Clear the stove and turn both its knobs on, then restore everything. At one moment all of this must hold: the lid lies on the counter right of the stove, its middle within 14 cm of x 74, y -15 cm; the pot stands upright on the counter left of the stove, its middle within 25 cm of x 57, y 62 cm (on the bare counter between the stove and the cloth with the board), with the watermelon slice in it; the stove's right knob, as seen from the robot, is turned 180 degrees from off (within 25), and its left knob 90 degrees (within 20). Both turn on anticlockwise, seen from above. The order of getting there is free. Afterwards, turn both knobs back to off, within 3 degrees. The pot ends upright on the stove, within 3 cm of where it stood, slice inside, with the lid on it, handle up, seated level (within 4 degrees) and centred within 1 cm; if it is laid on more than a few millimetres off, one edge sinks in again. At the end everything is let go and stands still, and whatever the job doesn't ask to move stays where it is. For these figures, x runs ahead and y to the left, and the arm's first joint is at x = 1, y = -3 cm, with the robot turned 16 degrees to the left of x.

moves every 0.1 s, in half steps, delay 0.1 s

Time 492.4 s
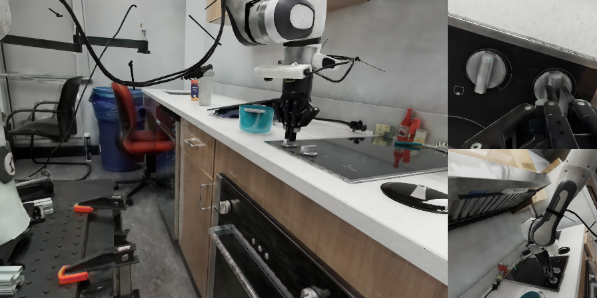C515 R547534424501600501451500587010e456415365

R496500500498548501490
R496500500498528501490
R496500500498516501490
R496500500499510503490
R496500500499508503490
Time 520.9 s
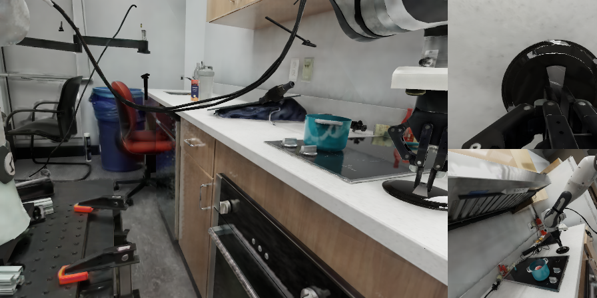C515 R584532353502600500426502568011e470425343

R491366505
R489350510
R484366547503500505490
R480390581503498505490
R478436604504498507490
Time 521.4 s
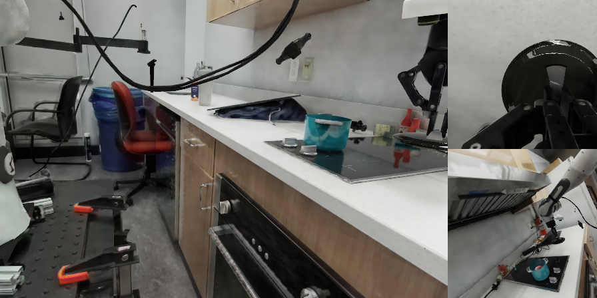C515 R583507359503600499425503566011e464419346

R478472611502500508490
R478494604502504508490
R481504596501504506490
R482502591501504506490
R483504588500504504490
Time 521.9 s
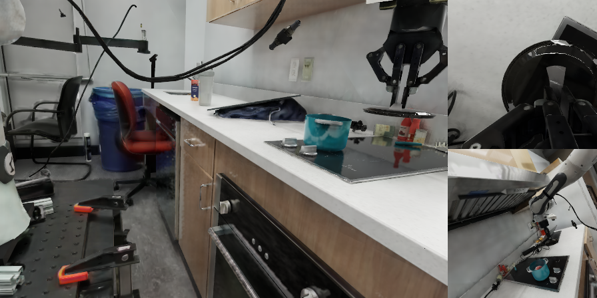C515 R579504377502600500424502565011e462417351

R482504591500504504490
R482504591500506504490
R484504590498504505490
R486506589498504505490
R489506590497504504490
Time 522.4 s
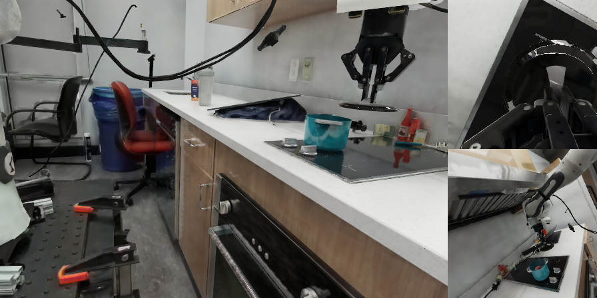C515 R574504397502600501424501565011e461417356

R491504591497504504490
R494504591497504504490
R497502592497504504490
R498504590497506504490
R503504562497506504490
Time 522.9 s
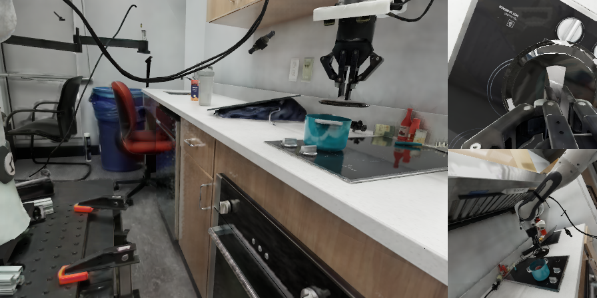C515 R570504414502600501423501564011e462419361

R505514552497506504490
R507520544498506505490
R508524541498506505490
R508524541497504504490
R509520534497504504490
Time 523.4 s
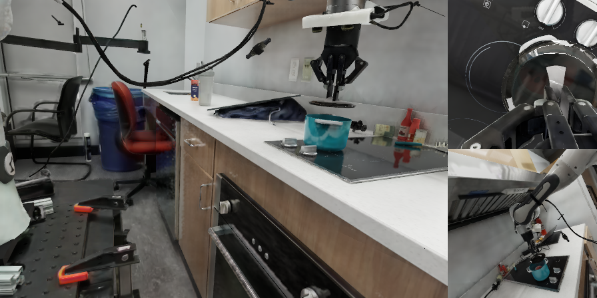C515 R569507423502600501423501564011e463421365

R509522522497504504490
R513520511497506504490
R514522506497506504490
R515522503497506504490
R515524503498506501490
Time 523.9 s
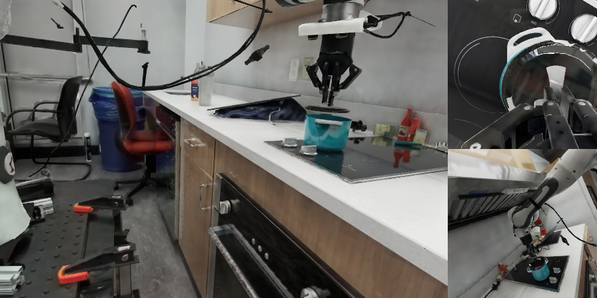C515 R568510426501600501423500564011e464423367

R516524505
R516518505
R517514507
R517510507
R517508507
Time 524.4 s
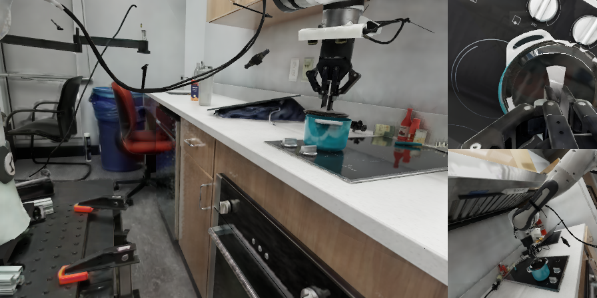C515 R568512425500600500423500564011e465424367

R517506507
R517506507
R515506508
R512506505
R508504502
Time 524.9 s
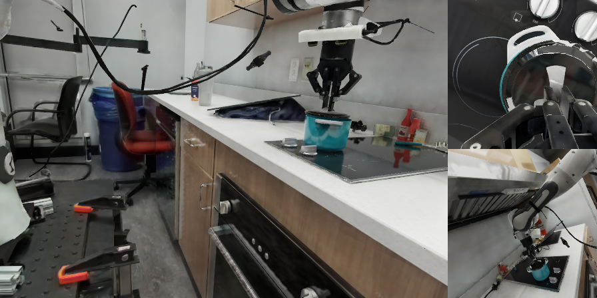C515 R570513427501600500425501566011e466426367

R504500500
R501496497
R498496496
R495496496
R494498497
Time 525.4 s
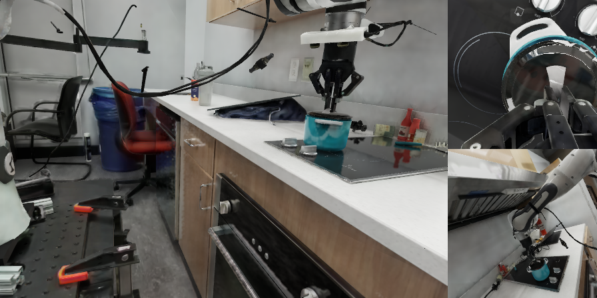C515 R571513427501600500425501566011e467427367

R494498497
R494500497
R493500495
R494500497
R494498497
R496498497
